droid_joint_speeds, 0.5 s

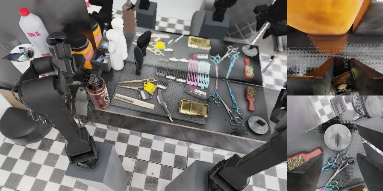R joints -34 97 80 -73 0 82, 252 -402 125, 0 0 -100, -90 44 0, 51. L joints 27 98 46 -7 12 20, 351 368 20, 54 4 -84, 6 -100 -1, 24. Camera -119 13 709, 52 8 -85, 18 -98 1

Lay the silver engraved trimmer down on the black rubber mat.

[0.00, 0.00, 0.00, 0.00, 0.00, 0.00, 0.41, -0.23, -0.01, 0.07, -0.23, -0.07, -0.15, 0.76]
